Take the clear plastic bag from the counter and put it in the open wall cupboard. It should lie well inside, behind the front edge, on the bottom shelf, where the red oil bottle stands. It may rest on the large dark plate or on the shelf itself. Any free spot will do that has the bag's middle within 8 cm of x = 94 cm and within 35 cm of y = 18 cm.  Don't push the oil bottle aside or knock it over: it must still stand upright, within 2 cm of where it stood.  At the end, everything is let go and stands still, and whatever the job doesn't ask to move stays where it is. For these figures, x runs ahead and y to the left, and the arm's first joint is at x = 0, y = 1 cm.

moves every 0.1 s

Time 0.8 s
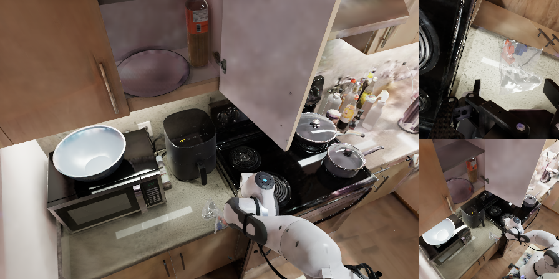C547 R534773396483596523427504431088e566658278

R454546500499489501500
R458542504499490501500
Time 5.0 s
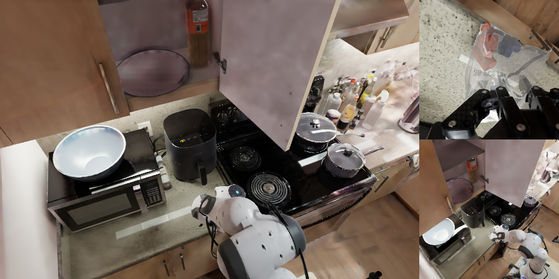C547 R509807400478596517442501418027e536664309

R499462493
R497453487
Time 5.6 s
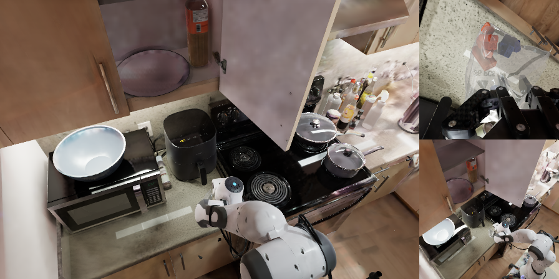C547 R508790400480596520444505418027e549659299

R502487480497502502490
R503496484497502501490
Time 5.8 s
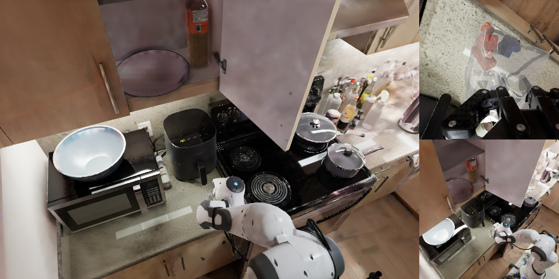C547 R508788398479596520443505418027e551659297

R503500486497502500490
R503501487497502500490
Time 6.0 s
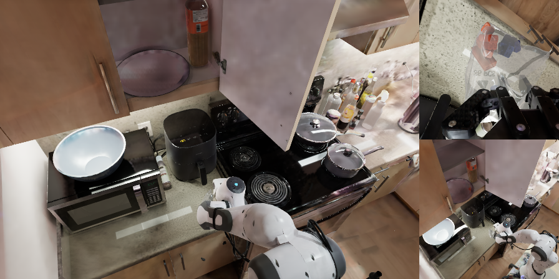C547 R508788398480596519443505418027e552659296

R502500489497502500490
R502499490
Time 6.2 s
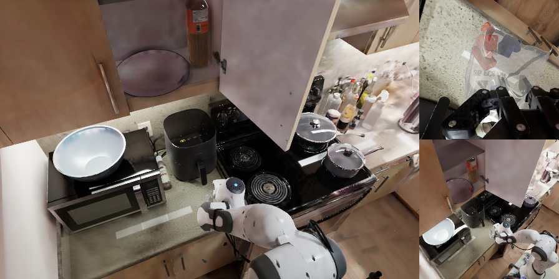C547 R508789396480596518443504418026e552659296

R501497493
R501497496
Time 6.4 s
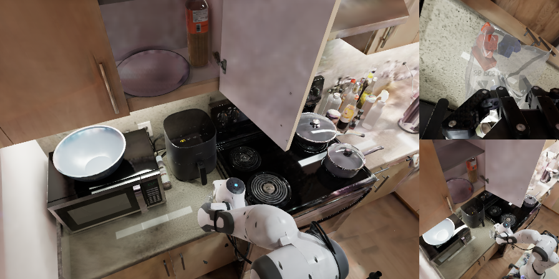C547 R508788395480596518442503419026e553658295

R501498499
hold
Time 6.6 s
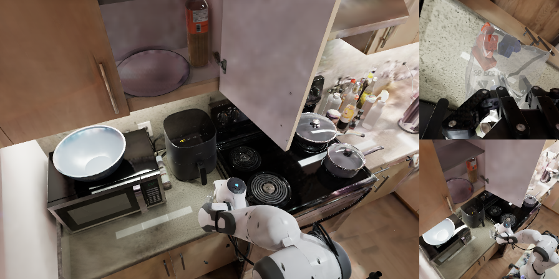C547 R509788395480596517442502419026e554658294

hold
R499502501
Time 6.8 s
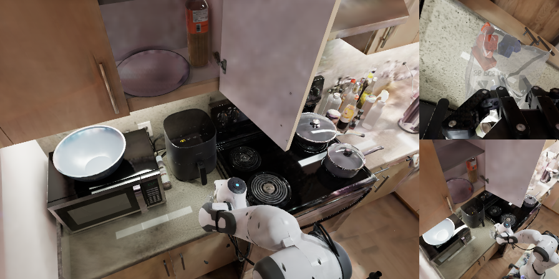C547 R509788395479596517442502419026e554658294

R499502501
R499502501
R499502501
R499502501
R499502501
R500502501
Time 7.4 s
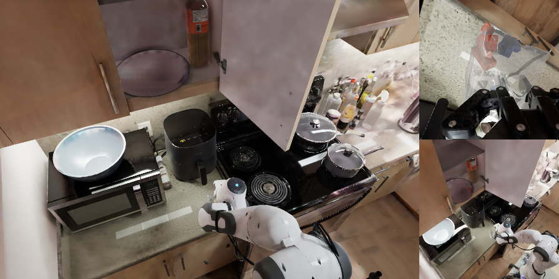C547 R508788395479596517442502419026e554658294

R500502502
R500501502
R500501502
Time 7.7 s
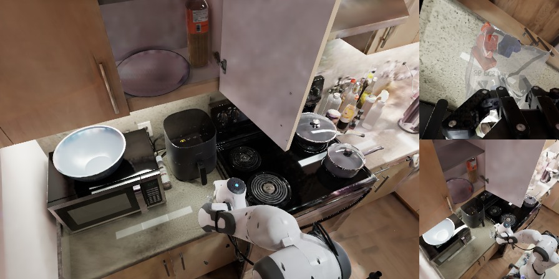C547 R508788394480596517442502419026e554658295

R500500502
R500499502
R500499502
R499499502
R497485500502500500490
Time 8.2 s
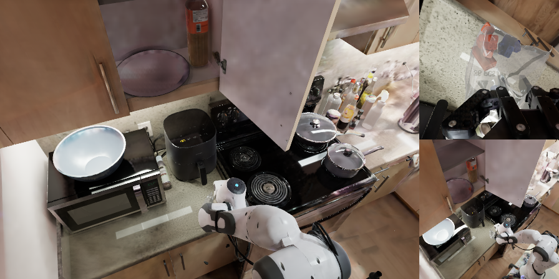C547 R509788394480596517442502419026e554658295

R495472498503500499490
R490450496505501500490
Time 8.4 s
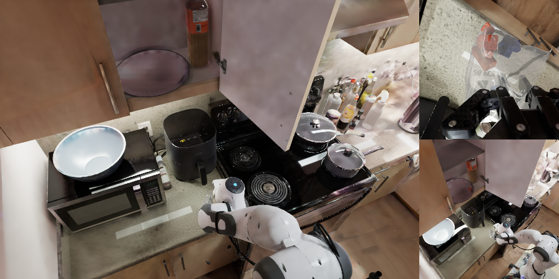C547 R508787395481596518443504418026e554658294

R487433492506502501490
R486417492507503502490
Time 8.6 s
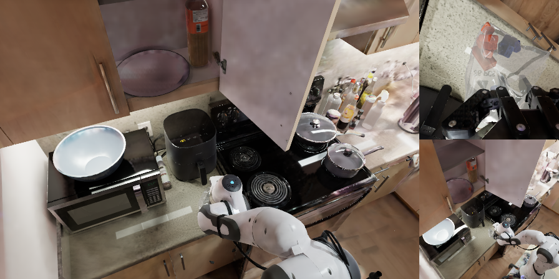C547 R504777396481596522442508419026e559658288

R487408493508504502490
R487405497509504502490
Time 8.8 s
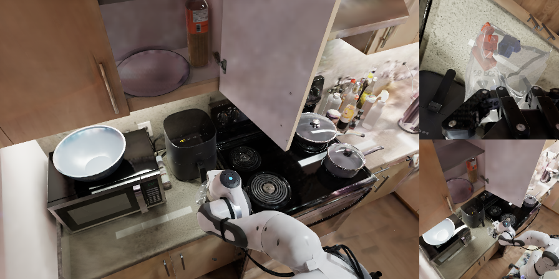C547 R502767396480595526442510419026e563658283

R487406501509504502490
R487409505509505503490
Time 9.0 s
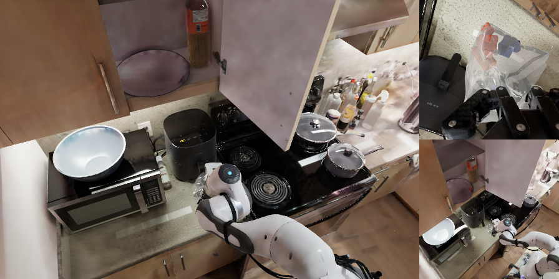C547 R498749397478592532440514421026e567659275

R486412510508505503490
R486414514508505503490
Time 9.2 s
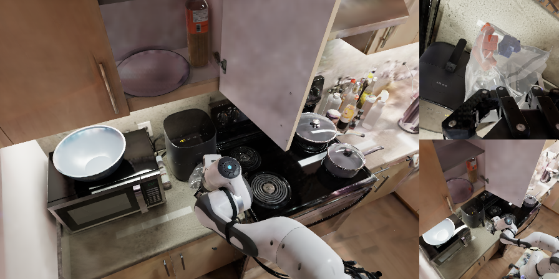C547 R495735399476590537438516423026e569659272

R485415517508505503490
R484416520509505503490
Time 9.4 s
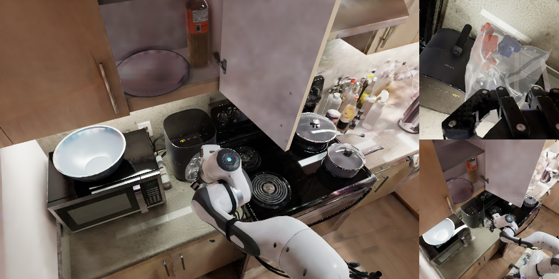C547 R492722402474587542437518425026e569660271

R483417522509505503490
R483417524509505504490
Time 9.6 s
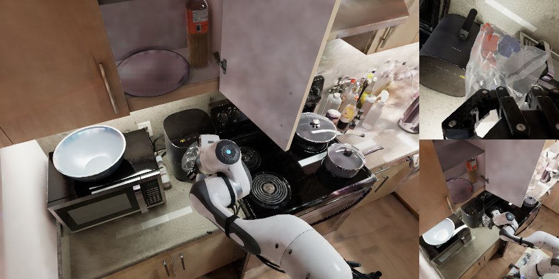C547 R489709405471583548435520427026e569660271

R483418526509505505490
R482418528510505506490
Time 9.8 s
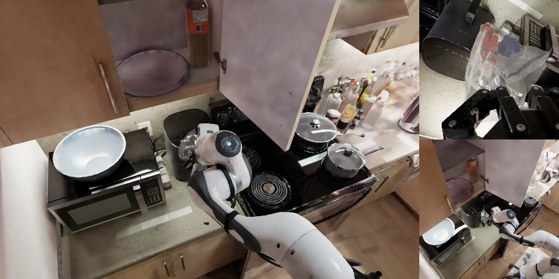C547 R487695408469579553433521429026e568659272

R481419528510505506490
R480418527511505507490
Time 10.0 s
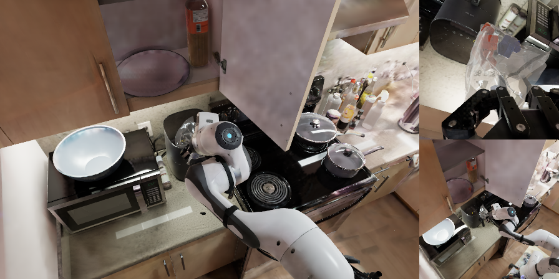C547 R485686411467575557431523431026e567659273

R480417526513504509490
R480415527515504510490
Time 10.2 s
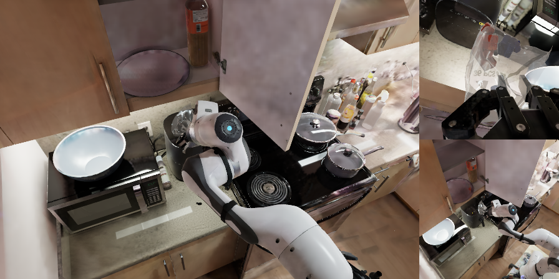C547 R482670415464568564429524434026e564658275

R481414528517504512490
R480414530518504513490
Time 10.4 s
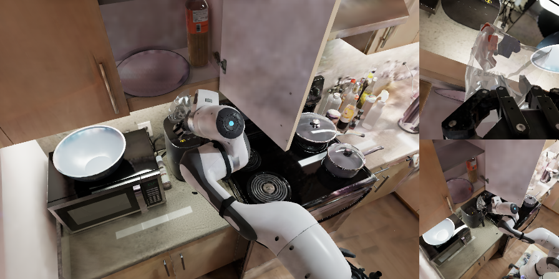C547 R479657419461559570427526437026e563658277

R479414532520503514490
R475421542520503514490
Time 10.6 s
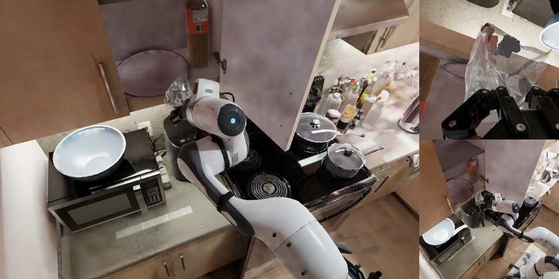C547 R478647421458552575425527440026e561658278

R471427551520503513490
R466446565516502511490
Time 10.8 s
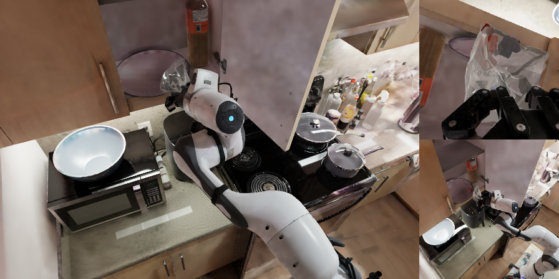C547 R475635426456540580422528443026e558657282

R462461576513502510490
R461477581510502507490
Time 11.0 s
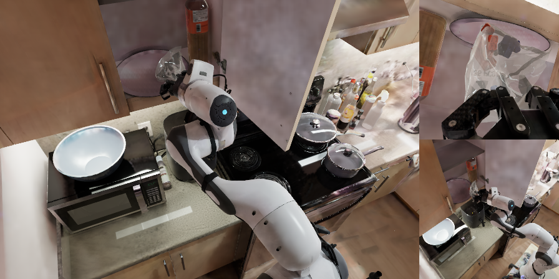C547 R470629435455532583420527446026e552658289

R460487582509501504490
R462494576508501502490
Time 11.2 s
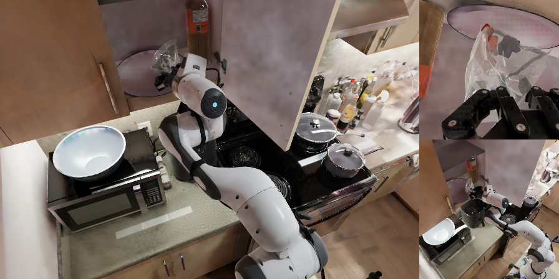C547 R464629449455528585419526448026e543661301

R466496571507500502490
R471498563506500501490
